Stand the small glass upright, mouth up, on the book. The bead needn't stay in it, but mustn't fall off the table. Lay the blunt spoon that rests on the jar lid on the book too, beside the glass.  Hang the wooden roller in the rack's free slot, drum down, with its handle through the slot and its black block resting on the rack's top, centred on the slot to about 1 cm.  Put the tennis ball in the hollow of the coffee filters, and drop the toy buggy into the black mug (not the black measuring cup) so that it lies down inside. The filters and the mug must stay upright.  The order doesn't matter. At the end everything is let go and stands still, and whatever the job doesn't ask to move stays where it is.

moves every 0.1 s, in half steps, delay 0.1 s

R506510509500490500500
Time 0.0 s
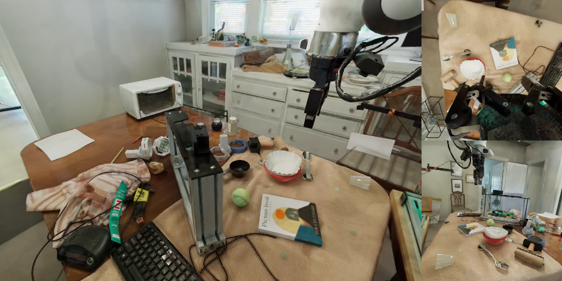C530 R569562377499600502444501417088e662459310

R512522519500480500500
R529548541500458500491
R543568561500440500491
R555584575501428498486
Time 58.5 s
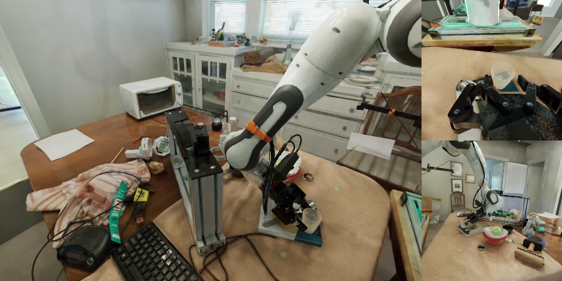C530 R574629350568550446439497421074e588500346

R468398549503498507500
R468382572507494511500
R473406617511486521500
R479438654515478530500
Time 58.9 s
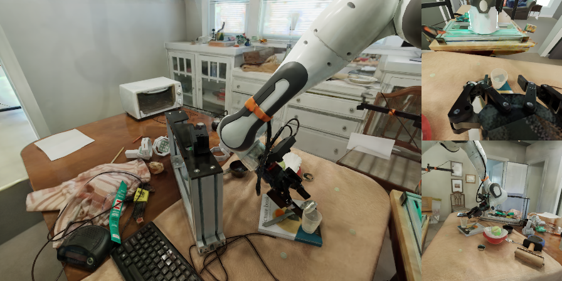C530 R569616356566553446439495421074e592495346

R485468676517474534500
R486490685516470535500
R482504688518468536500
R476510689518468536500
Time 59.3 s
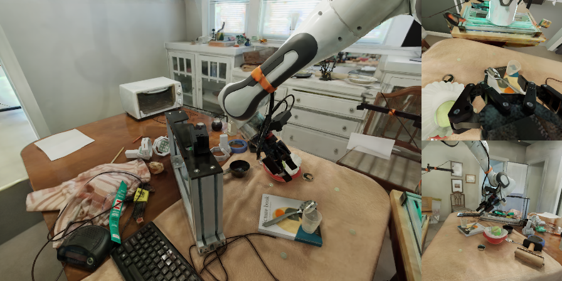C530 R566608380560567457449491415074e597490349

R472512689519468537500
R472514689518468539500
R471520691519466537500
R471526691518466536500
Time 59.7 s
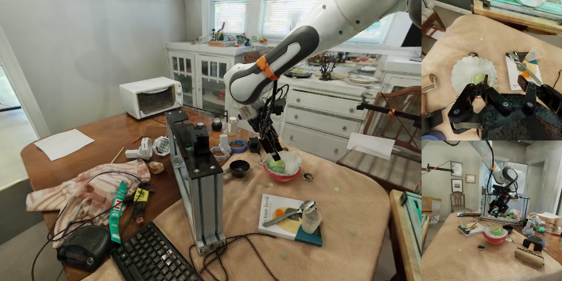C530 R562608410547584472464489407074e601491355

R470534692519466535505
R467544693519466535505
R467550693519466535507
R465554692519466535500
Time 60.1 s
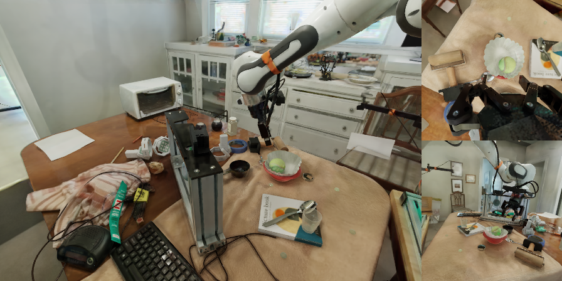C530 R560610437531594484479491403079e604494362

R463556688519468535500
R456558684516468535500
R455552651512474531500
R458548619510478525500
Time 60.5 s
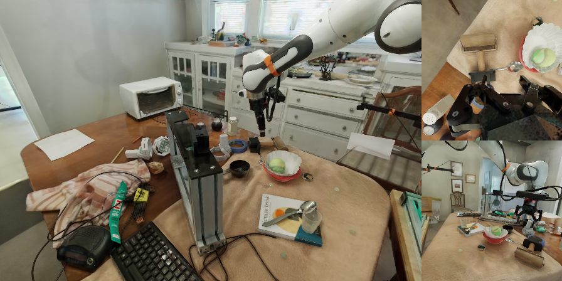C530 R558614462516599495493497400081e607502371

R462538575507484516500
R464530544504488509500
R466524521504490505500
R469520512502492504500
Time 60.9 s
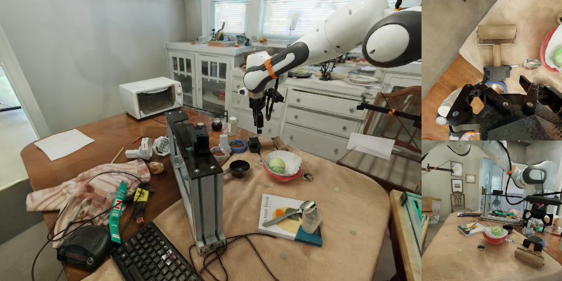C530 R556616470511599498497498400081e608509376

R476520509502492504500
R480520509502494501500
R485520510
R489516507
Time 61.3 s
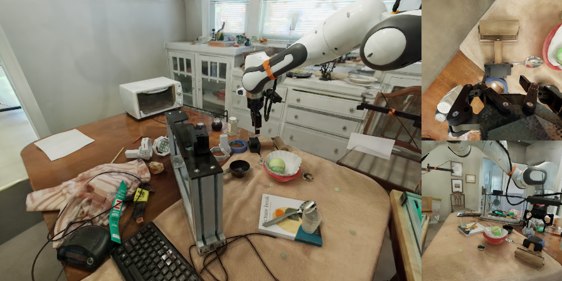C530 R554618471510600498499499400081e607511376

R492510505
R496502502
R500496500
R503494499
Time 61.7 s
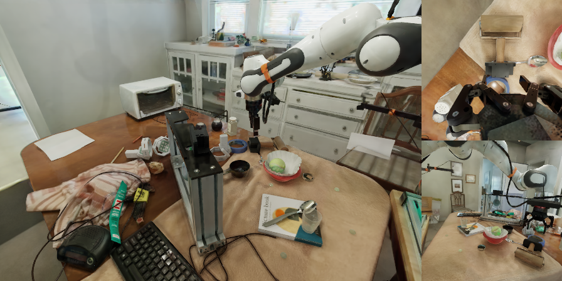C530 R553620472509600499500499400081e607513377

R504494498
R505496499
R507496497
R505496496
R503498495
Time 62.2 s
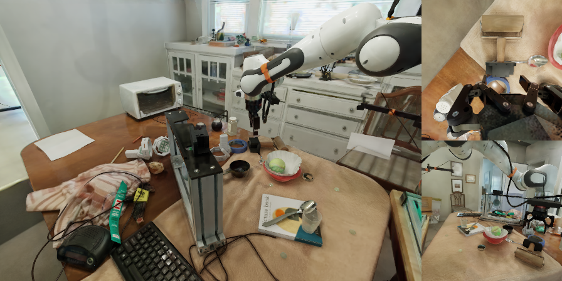C530 R553619472510600499500499400081e607513377

R503498495
R503498495
R503498495
R503498495
R503498495
R503498495
R502498497
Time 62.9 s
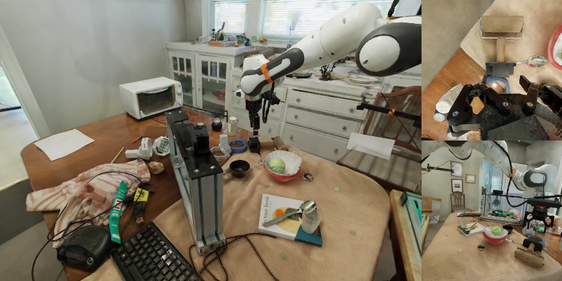C530 R553619472510600499500499400081e607513376

hold
hold
hold
hold
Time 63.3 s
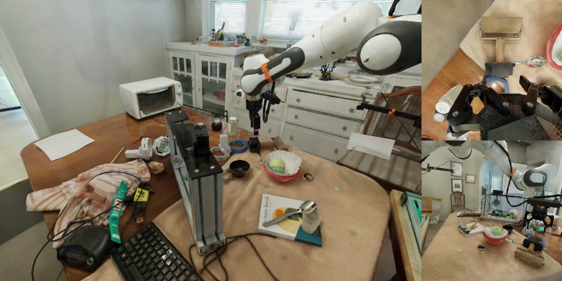C530 R553619471510599499500499400081e607512376

hold
R500520500
R503538499
R502558501
R499570502
R497572505
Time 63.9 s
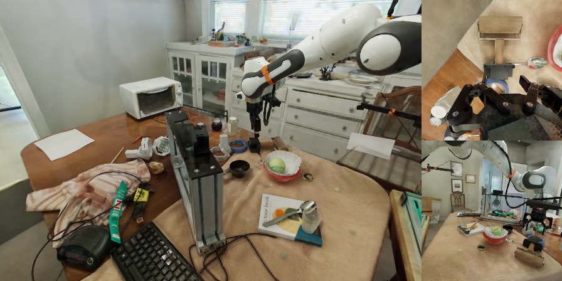C530 R554624470510599499500499400081e606513377

R495566509502498501500
R494556510
R493544512
R493536512
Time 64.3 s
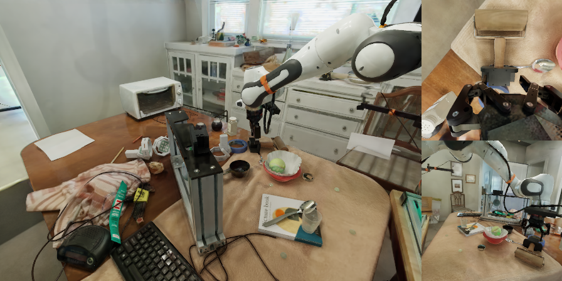C530 R555631470511599499500499400081e606517377

R490530513
R490528513
R489530514
R489528514
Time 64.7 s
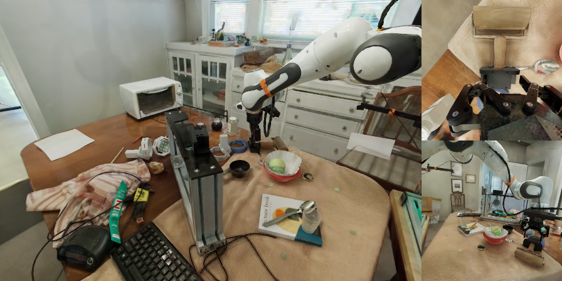C530 R555634469511599499500499400081e605518378

R489528514
R488524516
R488520516
R488518516
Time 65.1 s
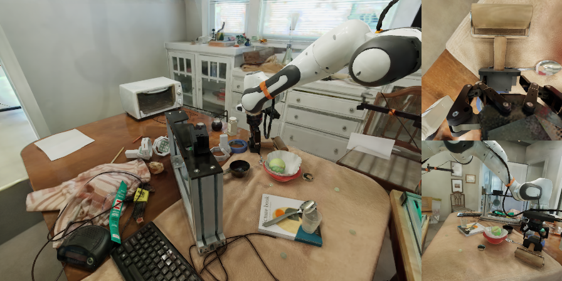C530 R555636469511599499500499400081e605519378

R488516516
R488514516
R488514516501500503460
R489512514501500503460
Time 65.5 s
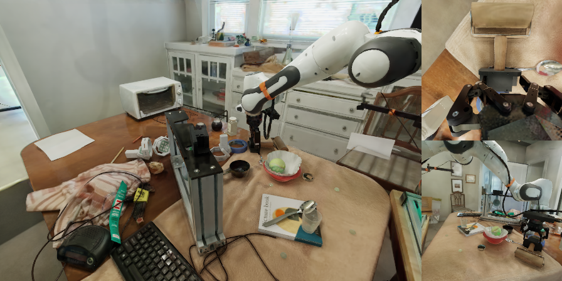C530 R555637469511599499501499400078e605520378

R492506514501500503460
R494500510501500503460
R497496505499500502460
R499496502499500502460
